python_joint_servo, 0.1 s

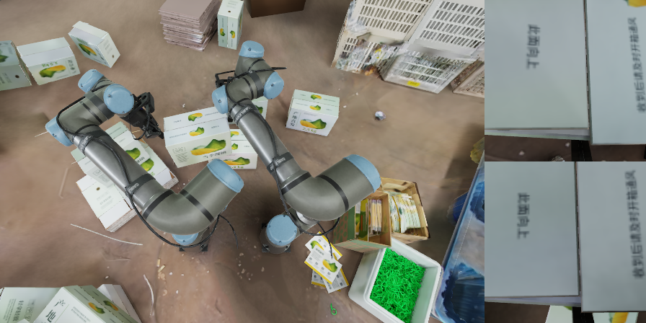R joints -57 -87 -85 -98 108 -74, 422 17 395, -15 30 -94, 95 29 -7, 0. L joints -40 -77 -90 -123 76 123, 338 294 395, -3 -43 -90, -94 -29 17, 0. Camera -175 -43 1151, 46 1 -89, 1 -100 0
right.servo_j([-0.997, -1.520, -1.477, -1.703, 1.890, -1.286])
right.gripper.move(0.000)
left.servo_j([-0.694, -1.339, -1.568, -2.148, 1.325, 2.155])
left.gripper.move(0.000)

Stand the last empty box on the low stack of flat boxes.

right.servo_j([-0.972, -1.536, -1.471, -1.686, 1.908, -1.274])
left.servo_j([-0.650, -1.348, -1.564, -2.159, 1.322, 2.189])
